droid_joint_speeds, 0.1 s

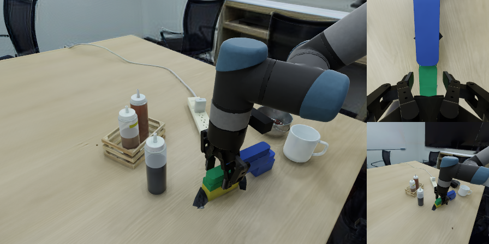R joints -155 -66 115 -140 -90 120, 427 342 68, 0 0 -100, -99 10 0, 53. Camera 194 640 473, 64 -51 -58, -60 -80 4

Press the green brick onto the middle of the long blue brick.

[-0.01, 0.02, 0.00, 0.01, 0.01, 0.00, 0.49]
